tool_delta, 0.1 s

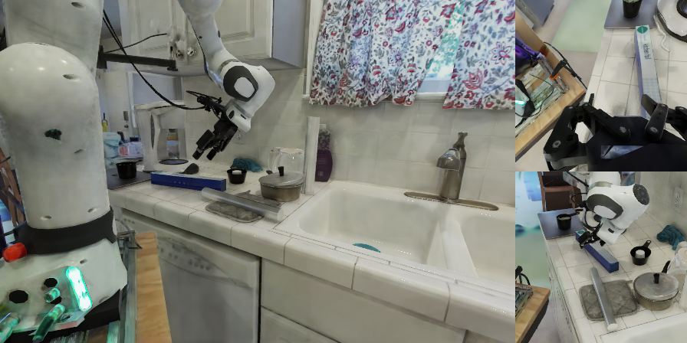R -185 165 844, -62 78 3, 30 20 93, 88. Camera 306, 0 24 97, 100 -2 0

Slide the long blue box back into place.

R499502501500500500500
